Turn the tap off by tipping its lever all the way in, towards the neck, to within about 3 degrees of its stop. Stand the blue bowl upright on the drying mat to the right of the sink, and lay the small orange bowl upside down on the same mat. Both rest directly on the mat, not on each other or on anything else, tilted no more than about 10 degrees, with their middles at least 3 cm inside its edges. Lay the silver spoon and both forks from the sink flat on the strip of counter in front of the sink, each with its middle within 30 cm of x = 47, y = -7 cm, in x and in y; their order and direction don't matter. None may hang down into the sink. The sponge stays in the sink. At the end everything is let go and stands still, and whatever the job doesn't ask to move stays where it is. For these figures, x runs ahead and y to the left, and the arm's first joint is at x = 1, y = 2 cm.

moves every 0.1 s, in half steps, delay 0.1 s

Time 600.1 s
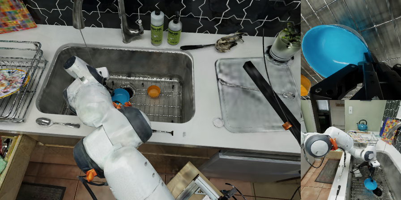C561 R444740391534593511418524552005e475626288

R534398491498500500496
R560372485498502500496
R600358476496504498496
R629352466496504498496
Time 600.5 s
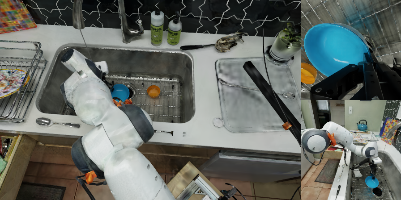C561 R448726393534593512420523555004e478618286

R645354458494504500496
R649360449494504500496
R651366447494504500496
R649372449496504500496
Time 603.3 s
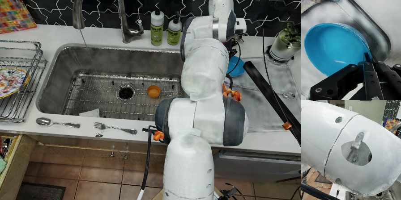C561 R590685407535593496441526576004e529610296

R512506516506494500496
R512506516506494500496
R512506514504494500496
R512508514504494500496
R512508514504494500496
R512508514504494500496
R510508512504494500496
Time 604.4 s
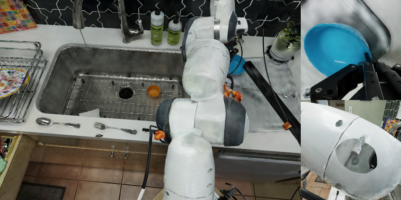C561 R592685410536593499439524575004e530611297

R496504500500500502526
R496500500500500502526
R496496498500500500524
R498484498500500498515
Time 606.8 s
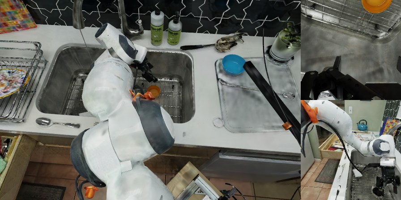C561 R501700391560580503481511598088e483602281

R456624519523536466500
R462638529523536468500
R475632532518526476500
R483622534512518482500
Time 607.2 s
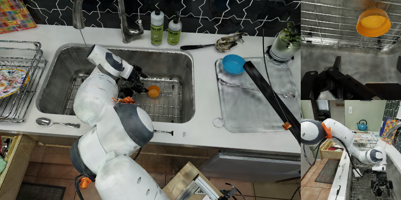C561 R495726392571571499497504600088e476624287

R495586532508512490500
R499552530506510494500
R498512522506508496500
R494484516506508496500
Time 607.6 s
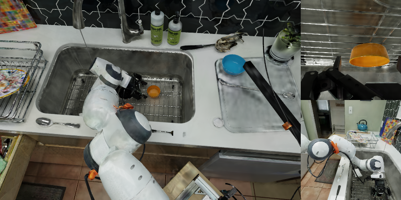C561 R495740395572569499499502600088e476639291

R492470508504508496500
R490466500504508496500
R492468498504508496500
R494470496504508496500
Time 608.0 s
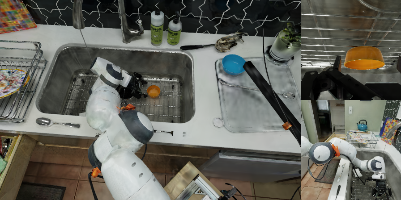C561 R495739396572569499499501600088e477642292

R496476496502506498500
R498482496
R502490498
R504492498
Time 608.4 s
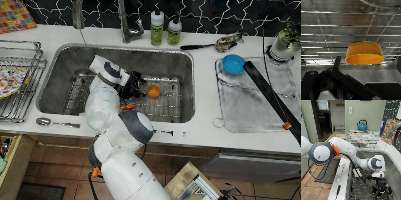C561 R494737396573568498502500600088e477642292

R504494498
R502494498
R500496498
R500496498
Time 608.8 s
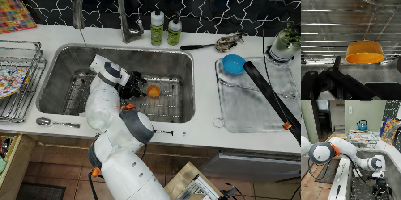C561 R494736396573568498502500600088e477642292

R500498496
R502498496
R502500496
R504500496
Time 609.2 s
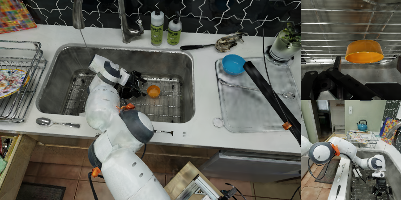C561 R494736396573568498502500600088e477641292

hold
hold
hold
hold
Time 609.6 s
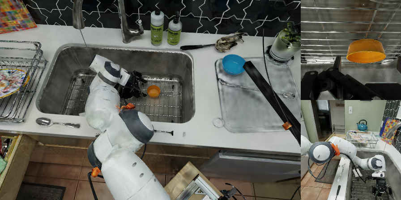C561 R495736396573568498502501600088e477641292

hold
R498502502
R498502502
R500506504
R502512504
R508524506
R514534506
R520542508
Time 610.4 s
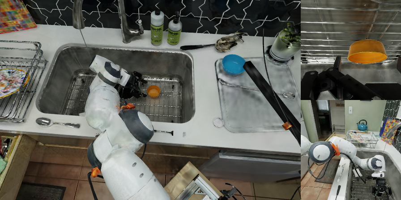C561 R495737395573568497502501600088e477641292

R524548512
R532544513
R536536513
R542524513
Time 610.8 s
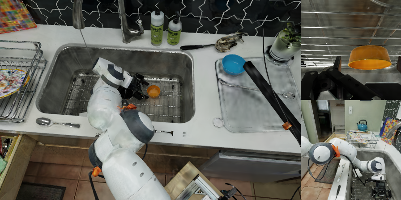C561 R499742395573568497502502600088e478642293

R544514513
R538504511
R532496509
R520492508
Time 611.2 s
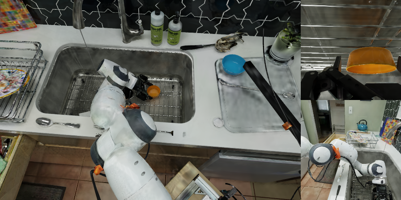C561 R504744395573568497502501600088e479642293

R512492508
R508494508
R506496508
R506498508
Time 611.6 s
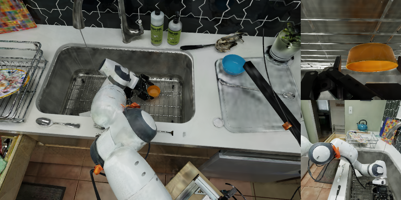C561 R505743395573568497503501600088e479641293

R506498508
R506498508
R506498506
R504498504
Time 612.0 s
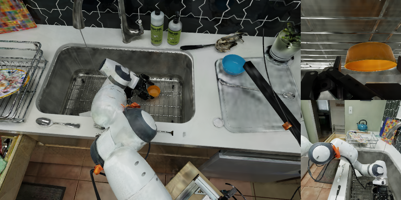C561 R505743396573568498502500600088e479641293

hold
hold
hold
hold
R498502500500498500460
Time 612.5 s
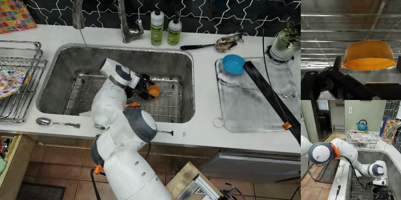C561 R506742396573568498502500600088e479641293

R498502500500498500460
R498502498500498500460
R500502498500500500460
R500502498500500500460
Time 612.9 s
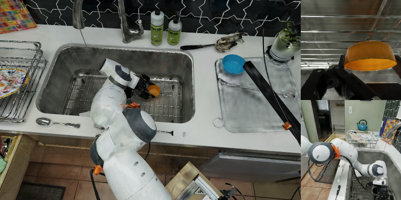C561 R505743396573568499501500600077e479640293

R500502498500500500460
R500490498
R498478496
R496448494
R494420492
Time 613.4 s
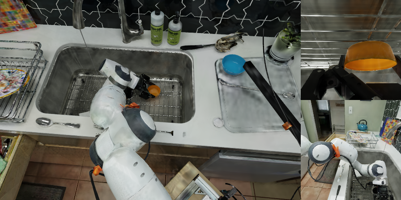C561 R505741396573568499501500600077e478638292

R496386482486490500490
R500364472474480498490
R509340452450462493490
R517324432430448489490
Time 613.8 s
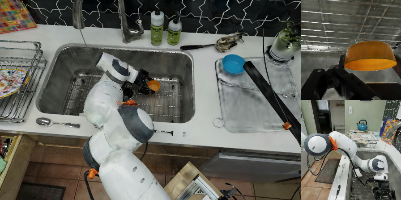C561 R505722395575566500487514598077e477624288

R523316420416438487490
R527314414412434489490
R538324411408430490490
R552334411404426490490
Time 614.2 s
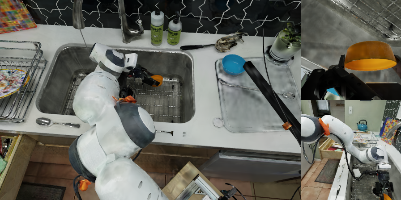C561 R509699388579561500462550577077e478608281

R576358411400428490490
R594376410396430488490
R621402414392436486490
R639420420392440484490
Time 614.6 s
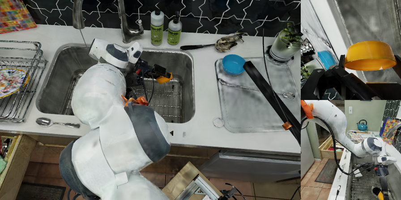C561 R522680376584555499447582522077e485591272

R657444427394446484490
R669460435398450484490
R673470443402452484490
R673476451406452486490
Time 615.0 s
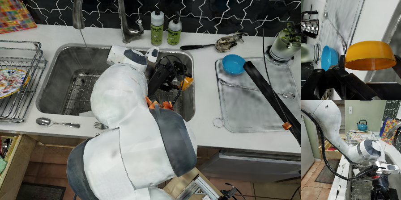C561 R546676365589544494457581460077e494582268

R671478457410452486490
R671476459410452488490
R671474461410452488490
R671472461412452487490
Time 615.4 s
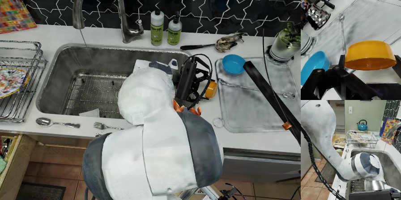C561 R572677357594534497479550416077e503578266

R675476463408450486490
R677482463406448486490
R634492478436464489490
R592498492466480495490
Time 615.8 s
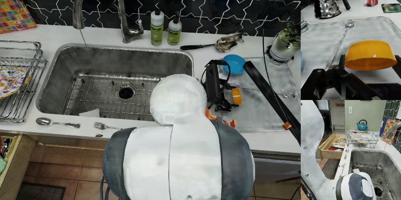C561 R597680348595529506505504400077e510576265

R548506513490492496490
R529512530500496494490
R519512536506498496490
R513518534506500498490
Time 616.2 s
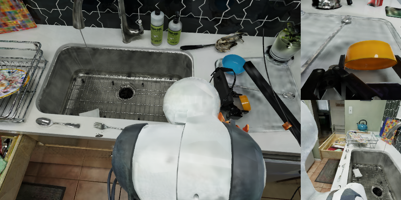C561 R601683346595530507509497400077e512576265

R505528532506500504490
R497536530506502506490
R492546528506502510490
R488554526506502514490
